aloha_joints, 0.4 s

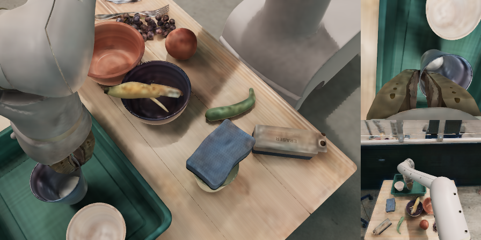R joints 9 66 58 44 -54 83 -52, 746 66 96, 12 2 -99, 98 16 12, 7. Camera 731 315 597, -30 -34 -89, -74 67 0
[0.150, 1.145, 1.013, 0.764, -0.945, 1.441, -0.905, 0.05]

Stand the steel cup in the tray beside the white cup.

[0.158, 1.152, 0.987, 0.773, -0.928, 1.414, -0.901, 0.00]
